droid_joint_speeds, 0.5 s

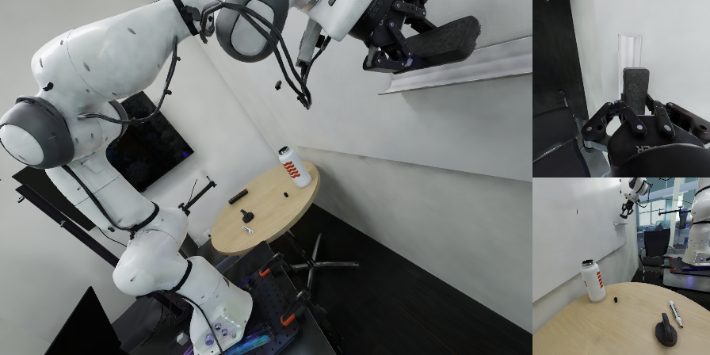R joints -25 3 -5 -107 32 138 41, 634 -296 474, 61 5 -79, 79 -1 61, 48. Camera 260 -598 585, 12 92 -36, 77 -32 -55

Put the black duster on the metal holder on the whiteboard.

[0.01, 0.00, -0.01, 0.00, 0.00, 0.00, 0.00, 0.91]
